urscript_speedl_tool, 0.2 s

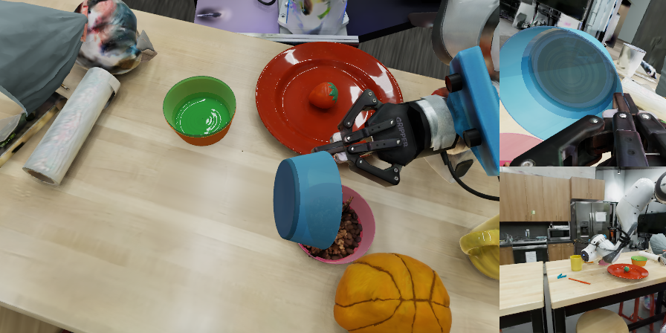R 93 398 222, -97 3 -25, -25 -33 91, 2. Camera 540, 0 89 45, 100 0 0

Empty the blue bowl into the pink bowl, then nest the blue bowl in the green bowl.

speedl(in_tool([0.000, 0.000, 0.000, 0.00, 0.00, 0.02]), a=5)
rq_move(254)
